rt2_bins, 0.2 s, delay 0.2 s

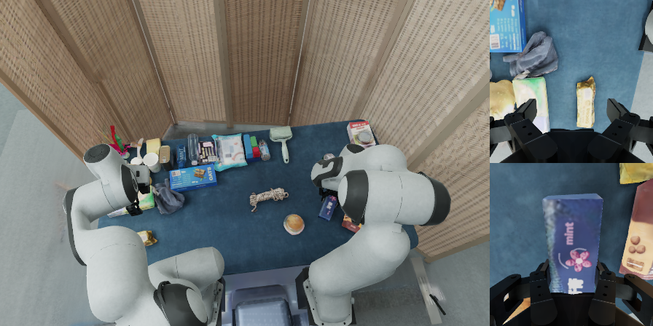R 325 -309 66, -21 10 -97, -47 -88 2, 47. L 266 440 289, 0 0 -100, -99 -17 0, 85. Camera -147 45 1253, 50 1 -87, -3 -100 -3

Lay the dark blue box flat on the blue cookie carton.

0 134 150 131 128 128 120 235 128 128 128 128 128 128 0
